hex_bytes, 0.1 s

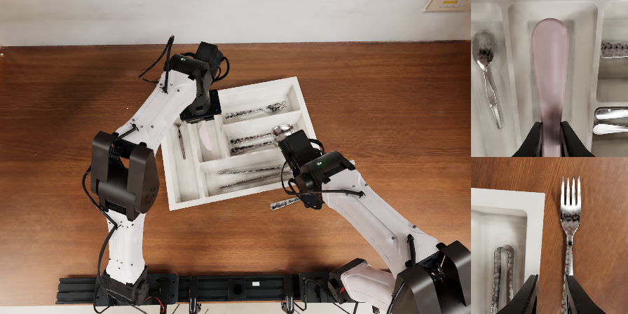R 187 779 218, 20 95 22, 29 15 -95, 20. L -93 774 406, -1 99 12, 98 -1 19, 14. Camera 882, 0 94 35, 100 0 0

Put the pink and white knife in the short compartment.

800800800800800800C7C7F88008027FA7F9805FFF
